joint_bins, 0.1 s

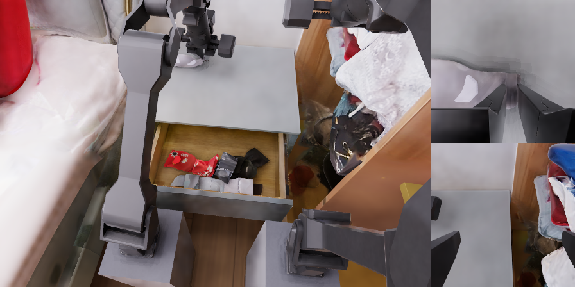R joints 1 70 74 -44 1 0, 353 -159 615, 77 -1 -64, -1 -100 1, 86. L joints -6 139 117 -50 1 2, 541 102 359, 32 -6 -95, -15 -99 1, 7. Camera -108 0 879, 55 6 -84, 11 -99 0

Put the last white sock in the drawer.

128 128 128 128 128 128 254 128 130 131 125 128 128 0
